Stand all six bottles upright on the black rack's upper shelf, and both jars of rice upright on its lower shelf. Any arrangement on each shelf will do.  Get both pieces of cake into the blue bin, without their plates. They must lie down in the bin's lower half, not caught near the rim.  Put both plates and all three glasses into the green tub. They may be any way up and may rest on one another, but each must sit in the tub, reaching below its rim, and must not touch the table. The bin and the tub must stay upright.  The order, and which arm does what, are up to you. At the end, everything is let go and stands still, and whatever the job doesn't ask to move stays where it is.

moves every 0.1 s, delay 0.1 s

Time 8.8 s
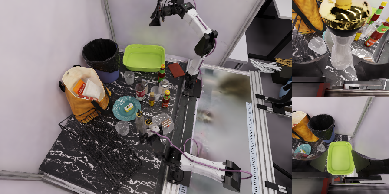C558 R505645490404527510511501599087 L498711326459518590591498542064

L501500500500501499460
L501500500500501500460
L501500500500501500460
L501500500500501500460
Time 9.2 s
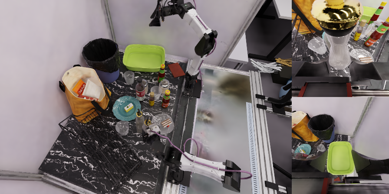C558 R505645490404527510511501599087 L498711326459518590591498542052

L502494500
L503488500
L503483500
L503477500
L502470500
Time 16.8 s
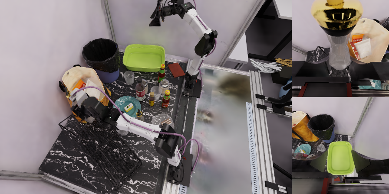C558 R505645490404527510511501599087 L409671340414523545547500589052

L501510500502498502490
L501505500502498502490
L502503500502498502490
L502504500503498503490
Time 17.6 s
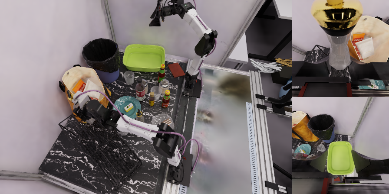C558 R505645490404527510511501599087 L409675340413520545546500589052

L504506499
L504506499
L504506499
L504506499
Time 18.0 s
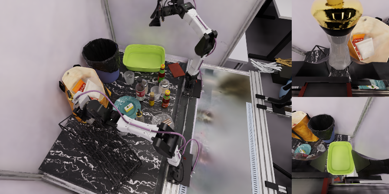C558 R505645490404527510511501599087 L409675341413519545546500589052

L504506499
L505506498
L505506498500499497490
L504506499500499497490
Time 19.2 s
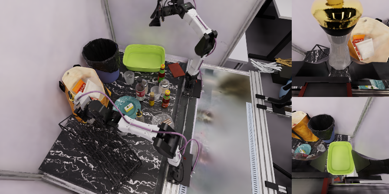C558 R505645490404527510511501599087 L410675340412518544545499590052

L500505500
L500505500
L500505500
L500505500
L500505500
L500504500
L500504500
L500504500
L500504500
L500504500499500499532
L500504500499500499532
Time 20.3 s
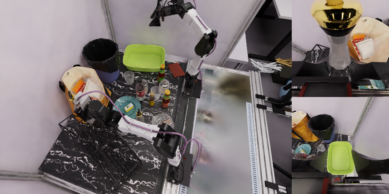C558 R505645490404527510511501599087 L410675340412519544545499590052

L500504500499500499530
L497495501501500503500
L496491501502500504500
L496491502502500504500
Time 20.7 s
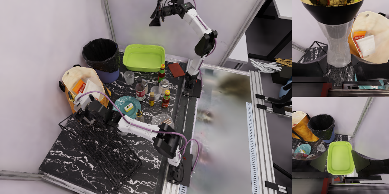C558 R505645490404527510511501599087 L411678340413524544545499589082

L496491502502500504500
L503492498502500504500
L510493494502500504500
L524496487
L537494481
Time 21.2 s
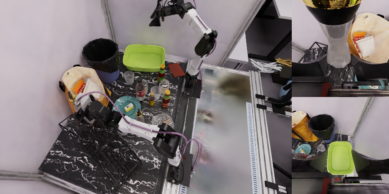C558 R505645490404527510511501599087 L414680338413524544545499589082

L532486483501500503500
L533480482500502504500
L533486480497505503500
L537500478494507500500
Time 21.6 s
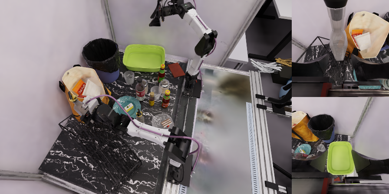C558 R505645490404527510511501599087 L425675334414520547548500588082

L540504475493509500500
L541506472493510499500
L543510472492511499500
L533510480493509498500
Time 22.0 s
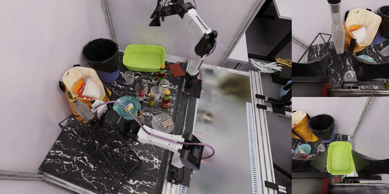C558 R505645490404527510511501599087 L434674327417521552554504584082

L534512482494510498500
L536516482494512497500
L542522477494513496500
L534517482495510497500
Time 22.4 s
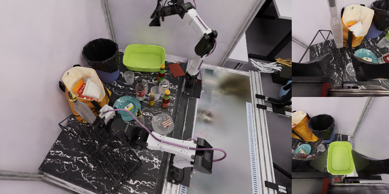C558 R505645490404527510511501599087 L445675319422522559561507579082

L537515487496512498500
L539519489497514498500
L546526485497515496500
L537521489498512497500
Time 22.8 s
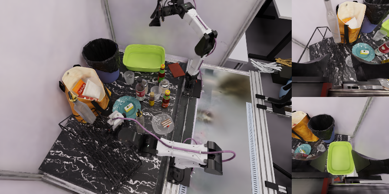C558 R505645490404527510511501599087 L454676315427522565568509573082

L539519495498513497500
L542522499499515497500
L548529496499515495500
L539525497499512495500
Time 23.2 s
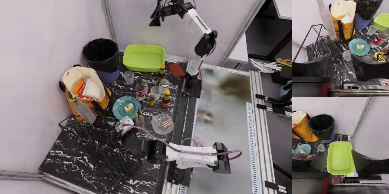C558 R505645490404527510511501599087 L467679312435521573576511564082

L540524502500513496500
L542527506501515495500
L548534505501516493500
L539527504501513494500
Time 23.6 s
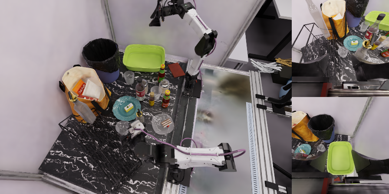C558 R505645490404527510511501599087 L476682312443520580582510556082

L538527508501514494500
L538532511501515493500
L540537511501515492500
L537541513501516491500
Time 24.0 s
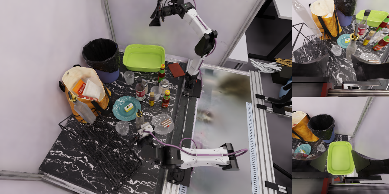C558 R505645490404527510511501599087 L488688315455519587589510544082

L532540514502517491500
L523534511502514491500
L514534510502513491500
L508530510502511492500
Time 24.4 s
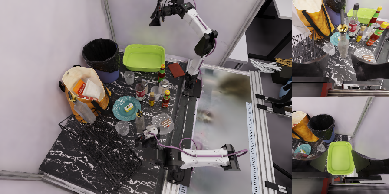C558 R505645490404527510511501599087 L492694317464519591593507536082

L505530510502511493500
L505526509501509494500
L503520507502508496500
L503516506502507497500
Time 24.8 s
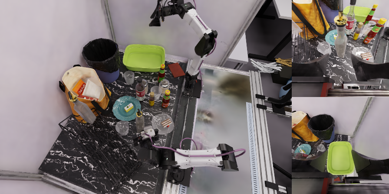C558 R505645490404527510511501599087 L492701319471520594596502529082

L503516505502506497500
L503517505502506496500
L503516505502506496500
L503516505502506496500
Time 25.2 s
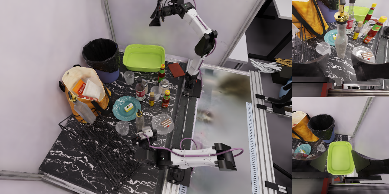C558 R505645490404527510511501599087 L490703320474519595597501526082

L505514504502505496500
L507512503501504497500
L508509503501503497500
L508507502501503497500
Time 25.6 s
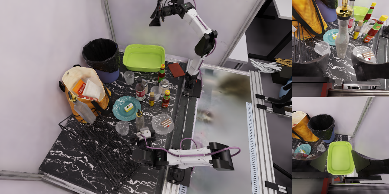C558 R505645490404527510511501599087 L489705320476519595597500524082

L509508502501503496500
L509508502501503496500
L508508502501503496500
L506506501500502496500
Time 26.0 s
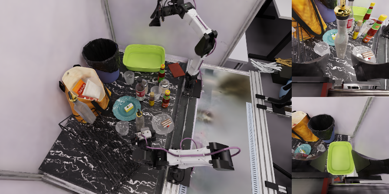C558 R505645490404527510511501599087 L490706320478518596597499523082

L504504501500501497500
L502503500
hold
hold
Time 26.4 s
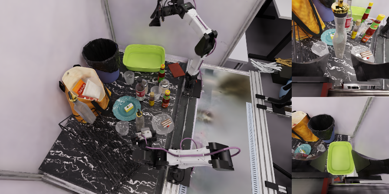C558 R505645490404527510511501599087 L491707321479518596598497522082

hold
hold
hold
hold
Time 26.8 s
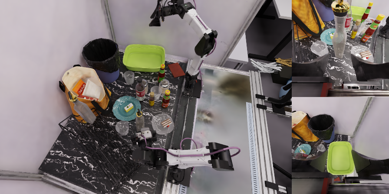C558 R505645490404527510511501599087 L492707321479518596598496522082

L499500502
L498500504
L497502508
L494502511
L490503514
L486503515500496501500
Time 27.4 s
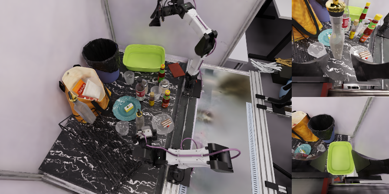C558 R505645490404527510511501599087 L493708324484518597598496517082

L483502518500495501500
L482502520500494502500
L483498515500494503500
L483497513500493503500
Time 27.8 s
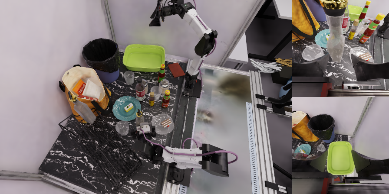C558 R505645490404527510511501599087 L492711331487519597599494515082

L483496511500493503500
L485497512500493503500
L486496511501494502500
L486494507501493503500
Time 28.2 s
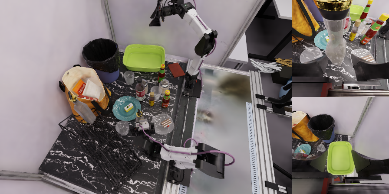C558 R505645490404527510511501599087 L491712334486520597599495516082

L486495506501493503500
L486495507501494503500
L487496508501494502500
L487496508501494502500
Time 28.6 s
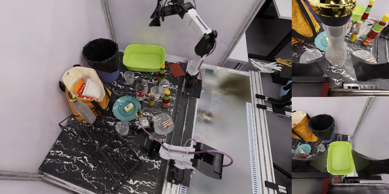C558 R505645490404527510511501599087 L490712337485520597598495517082

L488493505501494503500
L488492503501495503500
L488492501501495503500
L489492501501495503500
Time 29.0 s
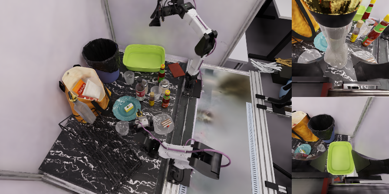C558 R505645490404527510511501599087 L490713338484521597598495517082

L489491500502495503500
L489491500502495503500
L490491501502496503500
L493493500501497502500
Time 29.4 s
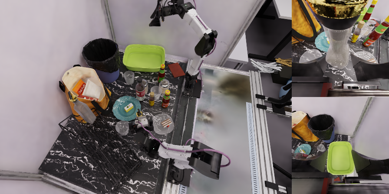C558 R505645490404527510511501599087 L488712338482519596598496520082

L495495500
L497496500
L498496501
L499496501
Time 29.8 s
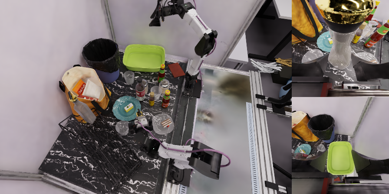C558 R505645490404527510511501599087 L487712338480519596598496522082

L499497501
hold
hold
hold
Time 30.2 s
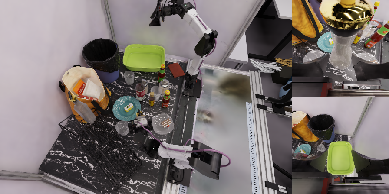C558 R505645490404527510511501599087 L487711338479519596598497522082

hold
L501500500500500500460
L501500500500500500460
L501500500500500500460
L500500500500500500460
